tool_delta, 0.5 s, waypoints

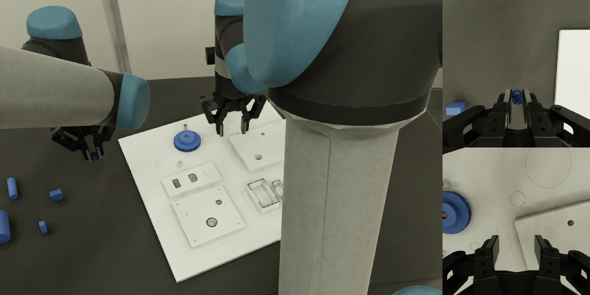R 28 632 662, 0 100 -1, 99 0 17, 41. L -256 627 584, 0 100 0, 91 0 42, 12. Camera 700, 1 72 69, 100 -1 0

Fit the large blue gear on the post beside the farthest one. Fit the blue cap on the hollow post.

R453654490500501500491 L446640495500500500488
